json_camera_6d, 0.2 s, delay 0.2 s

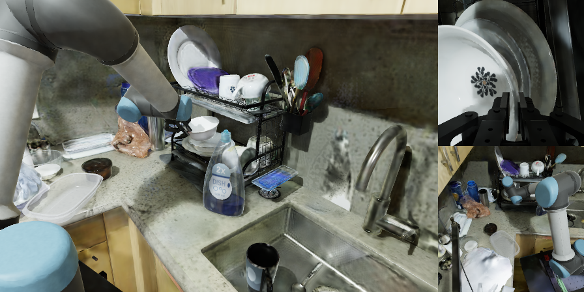R -126 -61 1070, 46 62 64, -70 69 -17, 7. Camera 552, 3 -91 -41
{"arm": {"position": [-0.126, -0.061, 1.070], "rotation": [0.543, 0.368, -0.755, -0.700, 0.695, -0.165], "gripper": 0.007}}

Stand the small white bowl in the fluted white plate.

{"arm": {"position": [-0.111, -0.039, 1.113], "rotation": [0.544, 0.369, -0.754, -0.684, 0.715, -0.144], "gripper": 0.000}}
